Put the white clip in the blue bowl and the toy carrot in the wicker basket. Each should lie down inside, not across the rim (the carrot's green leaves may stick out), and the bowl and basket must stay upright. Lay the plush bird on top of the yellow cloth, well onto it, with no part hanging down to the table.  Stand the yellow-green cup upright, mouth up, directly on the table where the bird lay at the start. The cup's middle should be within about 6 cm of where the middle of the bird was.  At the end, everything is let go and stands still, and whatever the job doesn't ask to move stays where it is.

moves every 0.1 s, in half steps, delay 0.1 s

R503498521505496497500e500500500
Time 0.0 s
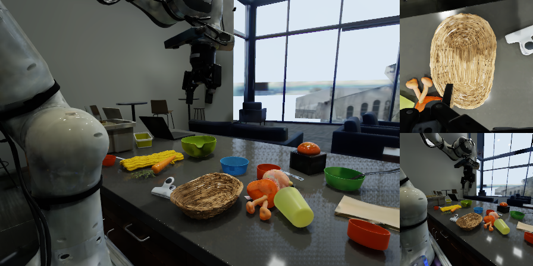C511 R502512405487597482439506579088e425438334

R510490576518484487500e503500501
R508478635531472474500e504498502
R496468663537470471500e504498502
R486464645535472477500e505498504
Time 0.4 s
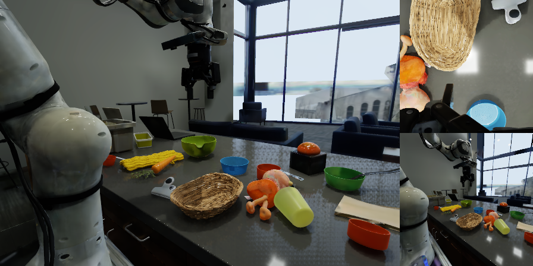C511 R503508425501600498429502570088e426438334

R489472595522482487500e505498504
R497490534509494495500e502500503
R500500504
hold
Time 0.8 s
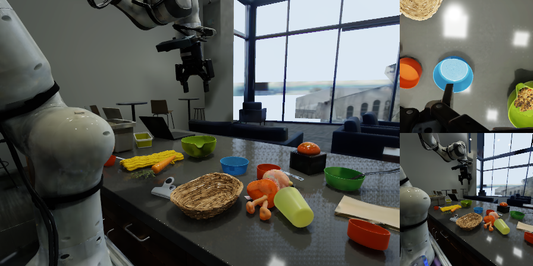C511 R501503442510599512422500562088e426438335

hold
hold
R488524519499498503500e511498510
R454590564493496509500e537492543
R403672611487496513500e565488587
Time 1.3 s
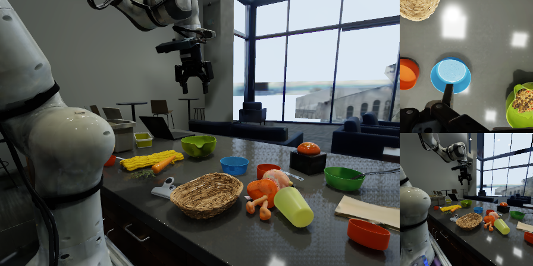C511 R499507444507599511421499561088e428437338

R357728624482496513500e575494623
R333728592483494510500e558508626
R348686546485494506500e534516605
R401614517490498503500e514514566
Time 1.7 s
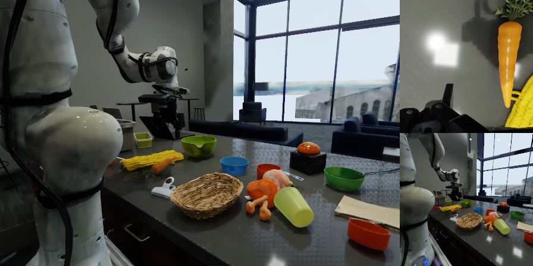C511 R467553465498600498418499557088e440437359

R468538505e504506523
R507494500
R508490498
hold
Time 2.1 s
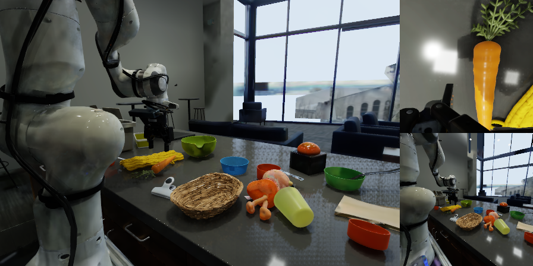C511 R459562466497600495418500557088e442439366

hold
hold
hold
R500530500500500500472
R502558499502502499472
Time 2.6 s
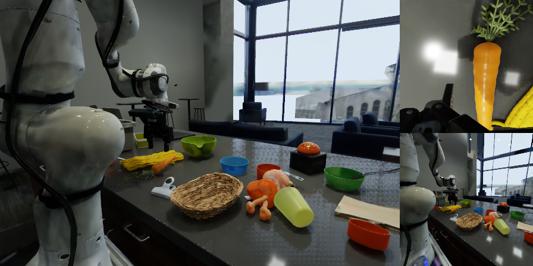C511 R459563466496600495418500557087e442439367

R502574499502502499475
R501564497502500499485
R502544499500500500494
R502538499
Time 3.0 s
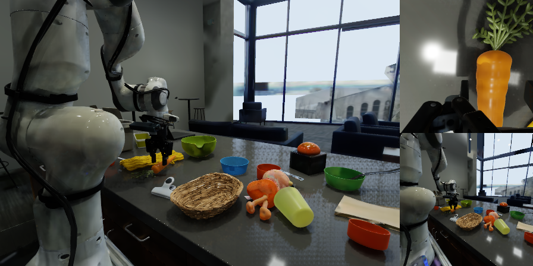C511 R459576465497600496418500558060e445441373

R502528499
R500518500
R500506500500500500460
R500500500500500500460
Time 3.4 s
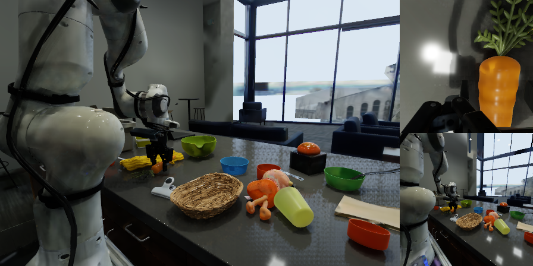C511 R459582465496600496418500558059e446443377

R502498499500500500460
R502498499500500500460
R502498499500500500462
R500498500500500500469
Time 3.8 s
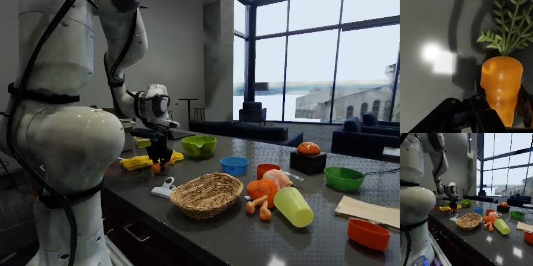C511 R459582465497600496418500558032e446443376

R500480500500500500469
R500462500500500500469
R505430492
R508414486499502498490
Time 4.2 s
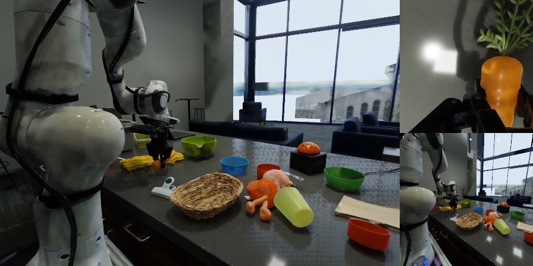C511 R459576465497600496418500558031e445441373

R523412461498504497490
R533422438498506497490
R523462456
R505492488
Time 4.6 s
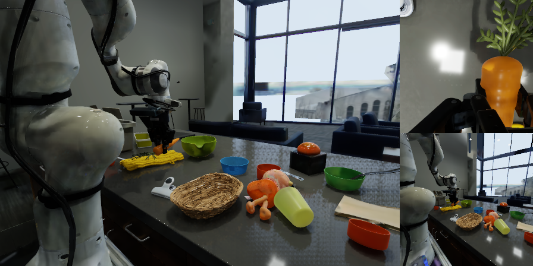C511 R465559457499600495420502560031e440437359

R493510509
R501504506
hold
hold
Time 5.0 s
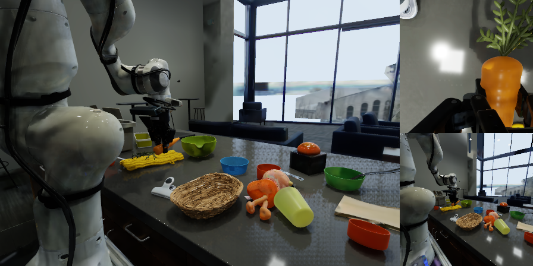C511 R464559457499600495420502560031e439437358

hold
hold
R537498476501502497490e498498485
R622488407500508496490e491494445
R699482310497514495490e477494398
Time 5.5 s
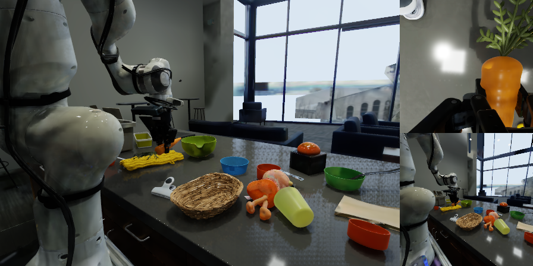C511 R471559453500600495421503562031e438437354

R701484239498516501490e453502370
R633498233503514505490e434514376
R560512283506510506490e429522403
R516514370505504504490e449518442
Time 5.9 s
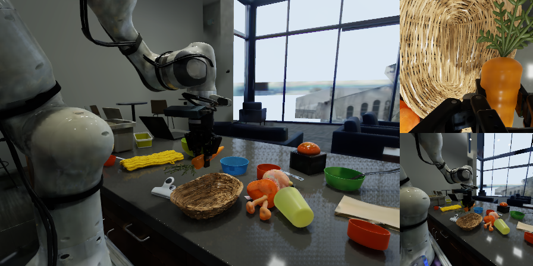C511 R505557401497600495429502571031e430438333

R501508458e484508481
hold
R501500506
hold
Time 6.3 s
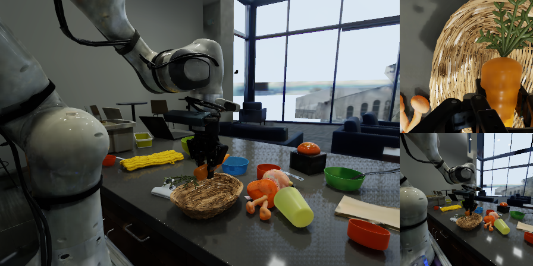C511 R506558390496600497430500571031e424440326

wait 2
R501530502
R501560502
R501578502498502501490
R503568501
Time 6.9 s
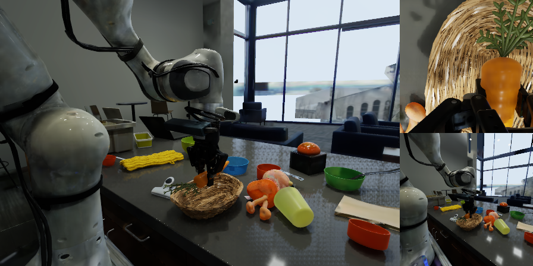C511 R506566391496600496430500572031e428438330

R504548502
R500542500
R500528500
R500520500
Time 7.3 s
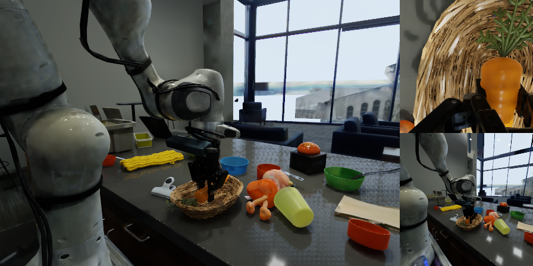C511 R506577391496600496431500572031e436436337

R501508502500500500519
R500504500500500500519
R500500500500500500519
R500500500500500500512
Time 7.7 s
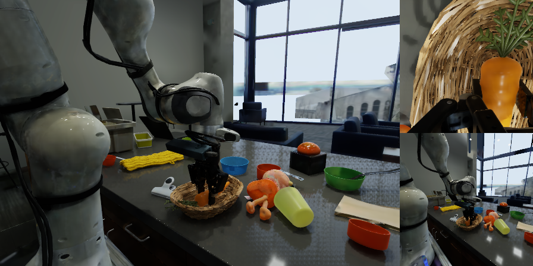C511 R506578391496600496431500572042e437436339

R500486500
R500472500
R499450498
R499438498
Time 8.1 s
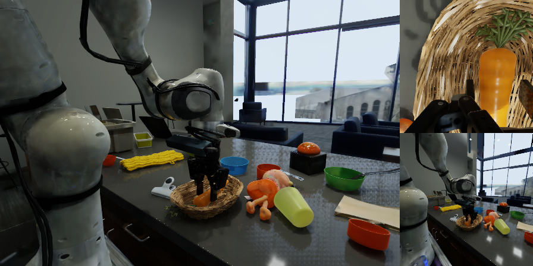C511 R506574391496600496431500572050e434437336

R512426500500498500517
R521422504500496500517
R543436510500494500535
R558452515499494503526
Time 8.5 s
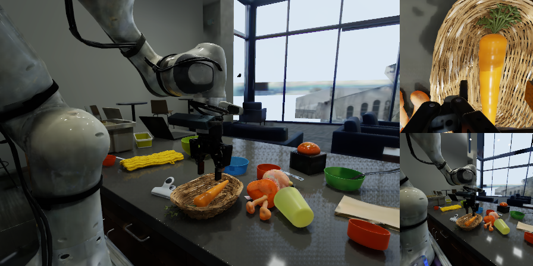C511 R510559392497600497429500571066e428438329

R538480510499496503518
R510496506499498503509
R491502501
hold
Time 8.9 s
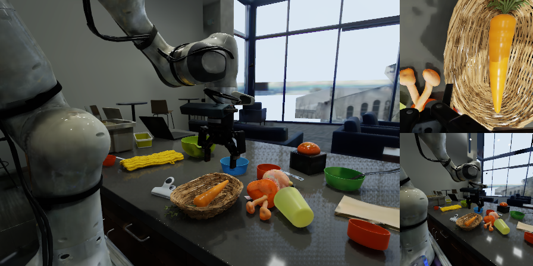C511 R516554394496600496428500569088e431437332

hold
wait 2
R519500505500498500500e511496514
R562494519501488497500e537492548
R615496537502476496500e574490589
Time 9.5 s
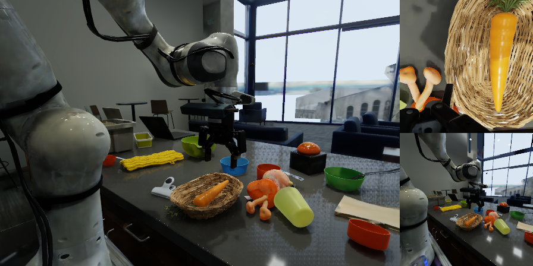C511 R519554395497600497426500567088e434437335

R646506551503470498500e605498610
R649520551504468500500e616512606
R625526542504472500500e602520579
R576518527504482500500e563518544
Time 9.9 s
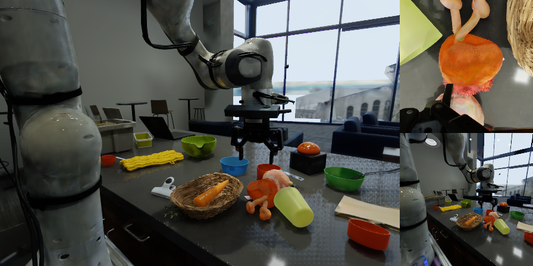C511 R548557404500600499413500550088e451438353

R526504513502494499500e522506513
R498494504
R495496499
hold
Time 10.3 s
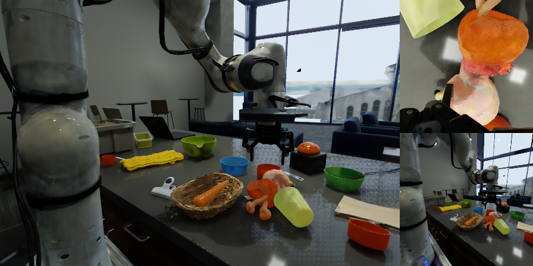C511 R554558406500600500411500545088e458440357

hold
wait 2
R499528503
R500558504501498502500
R500560504
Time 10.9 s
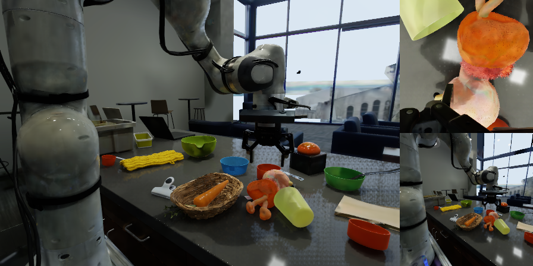C511 R554562406500600500411500545088e459440358

R504554502
R500552500
R498546501
R501542502
